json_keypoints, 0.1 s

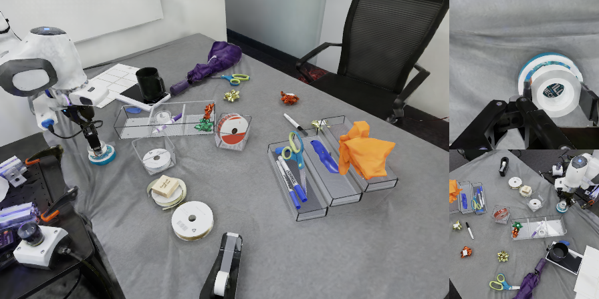R 302 24 50, -4 0 -100, 10 99 0, 52. Camera 259 -752 602, 41 62 -67, 80 -59 -6
{"arm": {"points": [307.5, 23.1, 169.9, 298.6, -12.3, 50.0, 305.9, 59.5, 50.0]}}

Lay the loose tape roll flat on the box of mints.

{"arm": {"points": [312.2, 23.2, 160.1, 305.9, -8.2, 40.1, 312.2, 55.5, 40.2]}}
